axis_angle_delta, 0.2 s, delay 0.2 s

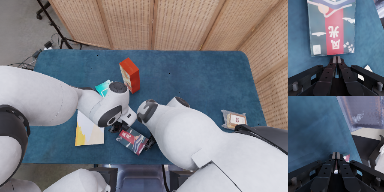R 195 -9 27, -49 40 -78, -67 39 63, 1. L 277 147 29, -32 10 -94, -81 49 33, 1. Camera 137 11 862, 38 1 -93, 4 -100 1

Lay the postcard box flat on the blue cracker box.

right position: 0.5 0.6 -0.7; rotation: -0.49 0.66 0.56 0.5; gripper: 0.0
left position: -0.4 -1.3 -0.7; rotation: -0.74 -0.32 0.59 1.7; gripper: 0.0
